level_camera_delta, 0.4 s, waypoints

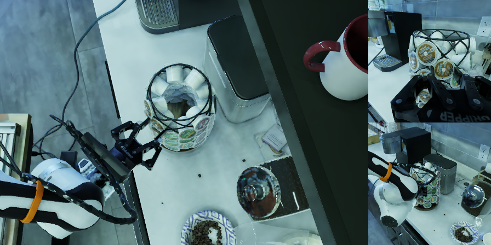R -72 947 257, 65 18 74, 75 0 -66, 47. Camera 1157, 0 96 27, 100 0 0

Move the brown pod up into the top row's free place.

R468490464497496503490
